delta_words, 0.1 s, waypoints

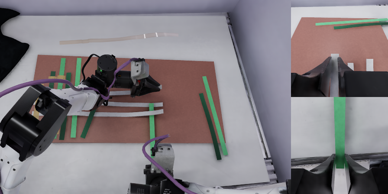R 116 806 53, 0 90 43, 100 0 2, 15. L 121 761 369, 100 7 2, 2 -2 -100, 14. Camera 847, 10 91 39, 99 -11 0

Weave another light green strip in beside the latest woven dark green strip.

R right 0 tipaway 0 close 7 L right 1 down 6 away 1 tipaway 0 close 14
